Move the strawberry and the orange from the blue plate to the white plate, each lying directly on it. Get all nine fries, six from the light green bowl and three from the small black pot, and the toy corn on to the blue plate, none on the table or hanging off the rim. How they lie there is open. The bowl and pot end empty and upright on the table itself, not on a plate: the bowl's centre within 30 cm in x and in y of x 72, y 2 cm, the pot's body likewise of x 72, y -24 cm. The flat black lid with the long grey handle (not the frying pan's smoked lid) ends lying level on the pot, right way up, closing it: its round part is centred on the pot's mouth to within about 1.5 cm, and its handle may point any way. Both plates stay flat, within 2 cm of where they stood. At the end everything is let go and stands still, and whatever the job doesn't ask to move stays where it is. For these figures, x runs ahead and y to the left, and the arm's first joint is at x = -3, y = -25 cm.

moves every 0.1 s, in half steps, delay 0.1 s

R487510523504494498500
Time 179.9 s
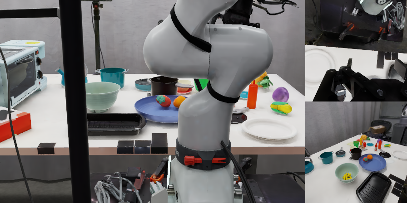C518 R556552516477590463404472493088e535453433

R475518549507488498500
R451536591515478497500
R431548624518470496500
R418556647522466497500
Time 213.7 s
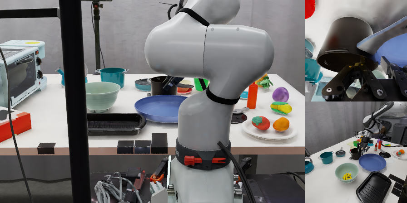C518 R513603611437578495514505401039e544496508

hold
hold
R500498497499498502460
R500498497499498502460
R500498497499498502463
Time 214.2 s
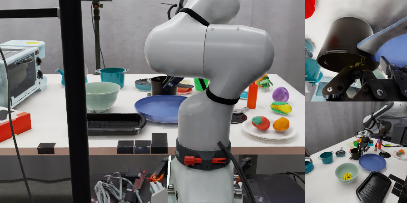C518 R513603611437578495514505401032e544496508

R500498497499498502472
R500498497499500502481
R500498497499500502490
R500498497500500500490
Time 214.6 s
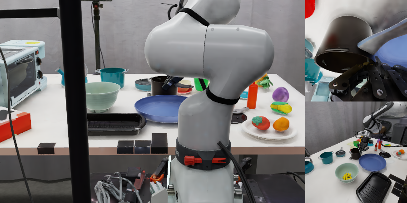C518 R513603611437578495514505401010e544496508

R501498498500500500490
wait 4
R510492503
R521486509
R523442510
R521402512
R520364498502496491490
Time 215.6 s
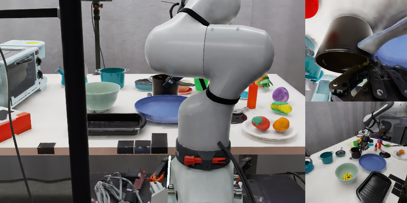C518 R514600612436577495515506401010e545496508

R518336484501494483490
R529362454505488461490
R539398431509484443490
R545454411510480432490
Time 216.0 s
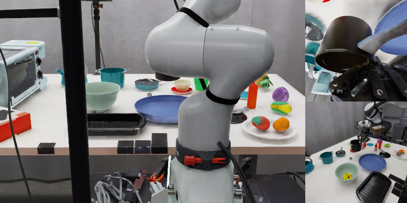C518 R517580612442581495520508402010e543487503

R546494399513478429490
R549524399516478428490
R553536397518478428490
R554538395518478428490
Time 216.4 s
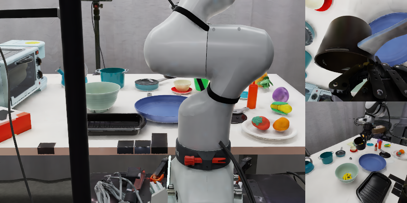C518 R523577602472596494535504407010e536475493

R553532397520476429490
R550526397522474430490
R548522400523474432490
R544520402525474436490
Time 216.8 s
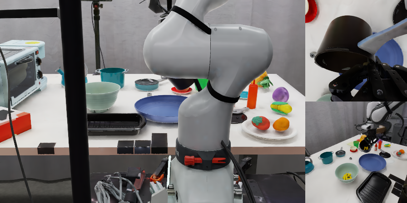C518 R532584590508600498548495412010e529467484

R540520404525472439490
R525522423521478453490
R510526439519482469490
R498514463514488486490
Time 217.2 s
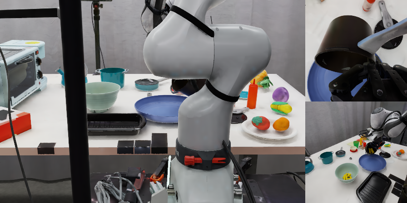C518 R539590579539592508555484418010e526463477

R493502479511492496490
R492492491510494500490
R490486497512496501490
R488486496510496500490
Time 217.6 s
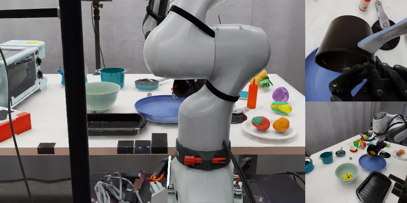C518 R540592576543590510556482419010e526462476

R487488494509496502490
R486490492507496501490
R491492493
R497496495
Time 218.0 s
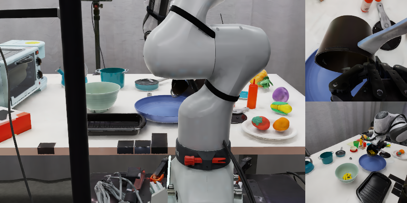C518 R539591576542590514557485419010e526461474

hold
hold
R502502504
R501502506
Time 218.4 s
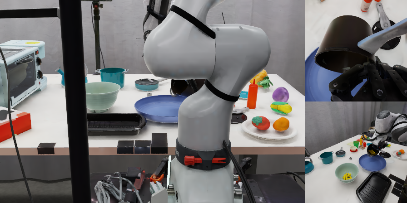C518 R538590575542589515558486419010e526461472

R501502506
R499502504
R499502504
R499502504
R499502504
R498504503502500494490
R495506503507500488490
R490510500513500477490
R488514493516502470490
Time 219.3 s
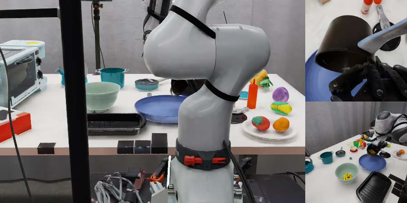C518 R539590575544588517558486419010e526461472

R487518485516502464490
R486520482517504462490
R488518483518504461490
R491518485519504459490
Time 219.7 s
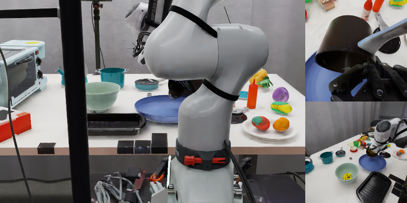C518 R535593575559577526556485418010e521462475

R493518487519504459490
R493520487519504459490
R491516488522504459490
R489512491522504459490
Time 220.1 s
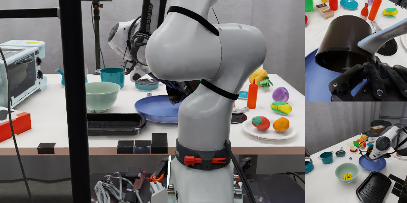C518 R533595572572561532552483417010e515465479

R487508494523502457490
R484506498523502457490
R483506499522502456490
R483506499522502456490
